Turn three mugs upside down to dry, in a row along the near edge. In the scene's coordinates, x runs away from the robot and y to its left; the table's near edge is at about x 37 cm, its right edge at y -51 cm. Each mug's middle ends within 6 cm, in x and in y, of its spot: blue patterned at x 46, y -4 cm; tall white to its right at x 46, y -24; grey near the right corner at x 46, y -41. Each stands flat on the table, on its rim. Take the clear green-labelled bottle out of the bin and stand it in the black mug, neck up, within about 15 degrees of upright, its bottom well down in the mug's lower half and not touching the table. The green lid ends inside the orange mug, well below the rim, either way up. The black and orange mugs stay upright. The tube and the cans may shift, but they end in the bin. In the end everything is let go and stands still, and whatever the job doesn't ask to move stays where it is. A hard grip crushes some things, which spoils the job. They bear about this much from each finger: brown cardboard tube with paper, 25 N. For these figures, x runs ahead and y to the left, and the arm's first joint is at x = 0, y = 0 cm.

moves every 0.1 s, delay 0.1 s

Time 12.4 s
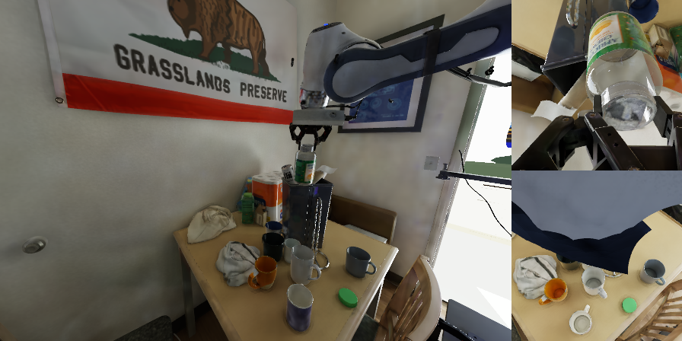C512 R548510406512585552403498526051e635467300

R452496496493510503490
R458497498494508503490
R457503499494508504490
R457509501493509504490
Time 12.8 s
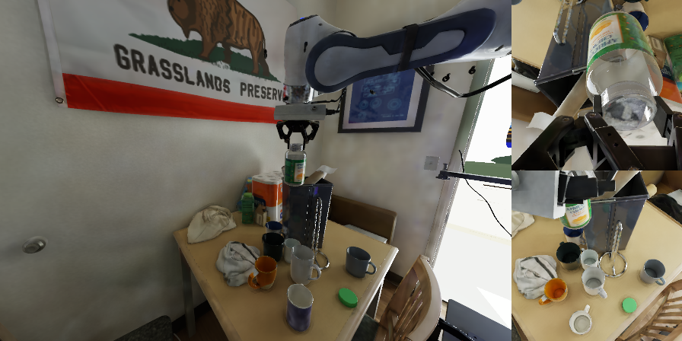C512 R538510403514587547405499530051e630471310

R462510502494509503490
R465522505494508503490
R470532509494508503490
R479531511496507503490
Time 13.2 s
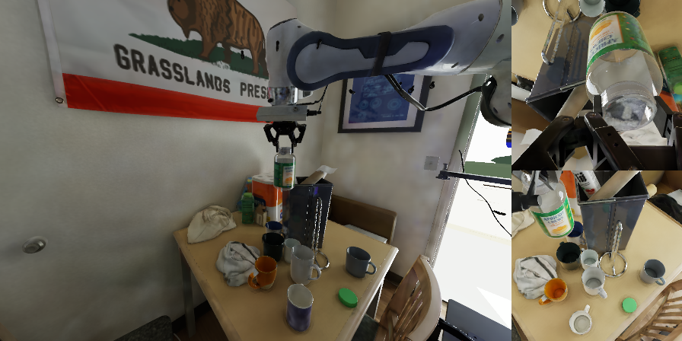C512 R527514400515590541406499535051e622477318

R487535515497506502490
R494537517498505502490
R496541518499504502490
R496533517500503502490
